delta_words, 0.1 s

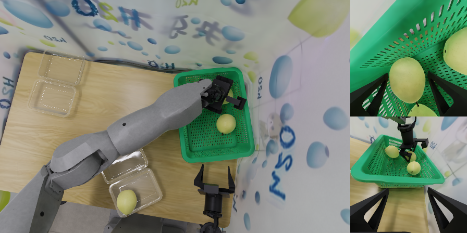R 149 735 -89, 16 36 92, 95 -29 -5, 89. L 197 791 196, 45 88 16, -34 33 -88, 90. Camera 842, 0 99 14, 100 0 0

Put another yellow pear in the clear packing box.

L right 2 down 5 away 1 tipaway 0 close 5
